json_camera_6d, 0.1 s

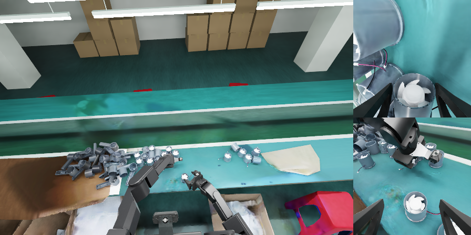R 85 412 1186, -64 -21 74, 73 -45 51, 76. L -73 355 1376, -16 29 94, 12 95 -28, 60. Camera 1267, -3 -69 -72
{"right": {"position": [0.085, 0.412, 1.186], "rotation": [-0.226, -0.866, -0.447, 0.734, -0.453, 0.506], "gripper": 0.076}, "left": {"position": [-0.073, 0.355, 1.376], "rotation": [0.980, -0.068, 0.186, 0.119, 0.953, -0.277], "gripper": 0.060}}

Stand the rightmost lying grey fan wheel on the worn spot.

{"right": {"position": [0.086, 0.413, 1.186], "rotation": [-0.228, -0.868, -0.441, 0.736, -0.450, 0.505], "gripper": 0.078}, "left": {"position": [-0.070, 0.355, 1.375], "rotation": [0.982, -0.063, 0.176, 0.111, 0.954, -0.277], "gripper": 0.060}}
